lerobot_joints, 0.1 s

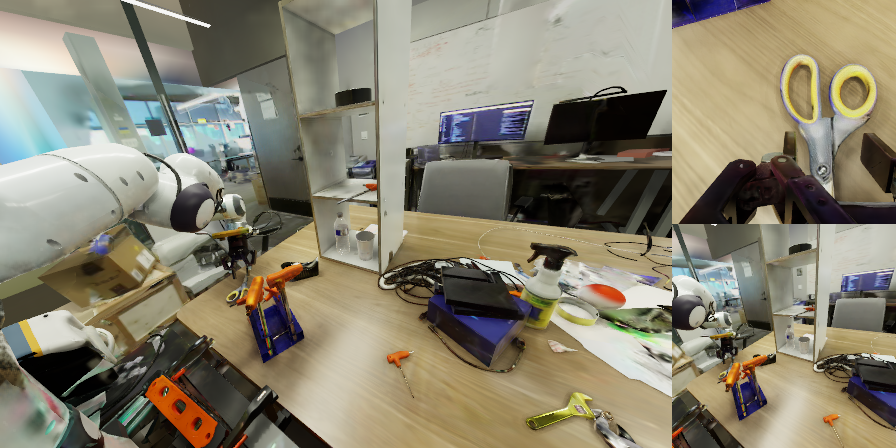R joints 29 78 25 -48 -28 82 4, 453 375 55, -43 -47 -77, -73 68 -1, 45. Camera 146 -367 552, 72 55 -42, 56 -82 -10
{"j1.pos": 29.0, "j2.pos": 78.4, "j3.pos": 25.4, "j4.pos": -48.3, "j5.pos": -27.7, "j6.pos": 82.5, "j7.pos": 3.9, "grip.pos": 55}

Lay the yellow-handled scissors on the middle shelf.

{"j1.pos": 29.3, "j2.pos": 82.0, "j3.pos": 24.8, "j4.pos": -46.9, "j5.pos": -27.7, "j6.pos": 85.8, "j7.pos": 3.6, "grip.pos": 55}
